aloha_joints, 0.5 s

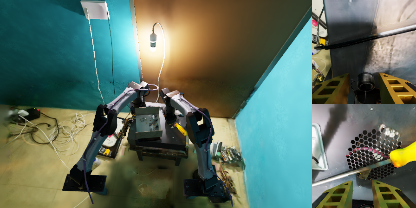R joints 25 127 99 -63 -1 96, 379 -127 22, -2 0 -100, -94 -34 2, 24. L joints -29 150 138 -81 5 -34, 420 61 14, -9 -5 -99, 9 -99 5, 37. Camera -128 -43 961, 56 0 -83, 3 -100 2
[-0.507, 2.617, 2.401, -1.408, 0.095, -0.589, 0.40, 0.440, 2.223, 1.732, -1.096, -0.011, 1.667, 0.26]

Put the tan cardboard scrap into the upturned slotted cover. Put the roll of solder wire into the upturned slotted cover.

[-0.511, 2.589, 2.369, -1.392, 0.101, -0.593, 0.35, 0.440, 2.263, 1.741, -1.104, -0.007, 1.667, 0.21]
